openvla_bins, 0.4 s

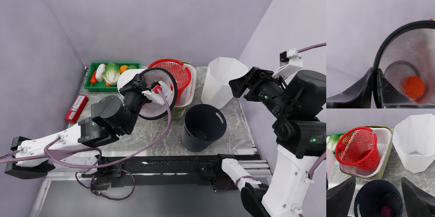R 272 -89 510, -15 -70 70, 96 7 28, 77. L -80 -104 495, 30 -86 41, 62 51 60, 9. Camera 864, 2 -51 -86

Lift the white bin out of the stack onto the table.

127 128 128 129 127 128 221 107 135 129 86 141 135 0
